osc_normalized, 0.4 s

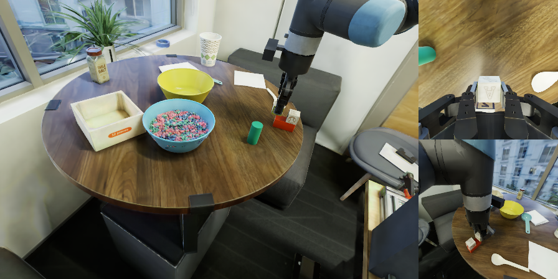R 460 -60 66, -1 0 -100, 26 -96 0, 29. Camera 352 516 392, 36 -66 -66, -83 -56 10

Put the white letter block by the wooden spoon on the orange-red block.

[-0.021, 0.008, 0.000, -0.007, -0.009, -0.034, 1.00]
